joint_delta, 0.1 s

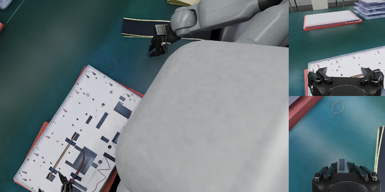R joints 38 -12 -116 118 47 -28 -12, 272 -342 21, 28 25 -93, 68 -73 0, 28. L joints 116 -69 -72 -137 -23 33 32, 300 325 204, 79 -23 -56, -28 -96 0, 89. Camera 102 -11 1059, 8 -13 -99, -85 -53 0

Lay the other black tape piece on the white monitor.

R486518498493515517518501
